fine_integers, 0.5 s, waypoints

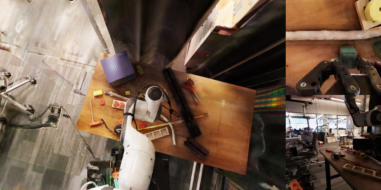R 638 -131 22, 0 0 -100, 56 83 0, 28. Camera 519 -77 989, 17 0 -99, 1 -100 0
63826,-13142,2248,9265,30004,19,2763

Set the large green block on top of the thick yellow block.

63826,-13142,5748,9067,30055,68,7
